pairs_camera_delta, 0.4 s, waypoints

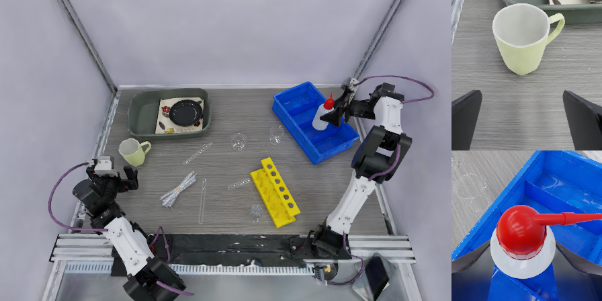R 385 -149 995, -81 -23 54, 51 -73 45, 57. L -370 73 926, 1 -69 72, 100 -1 -3, 86. Camera 951, -2 -51 -86

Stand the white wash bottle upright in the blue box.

R: position x=+4 y=+15 z=+40 rotation rx=+1.5 ry=+0.9 rz=-0.6 grip=-41 | L: position x=+0 y=+0 z=+0 rotation rx=-0.1 ry=+0.0 rz=-0.1 grip=+1
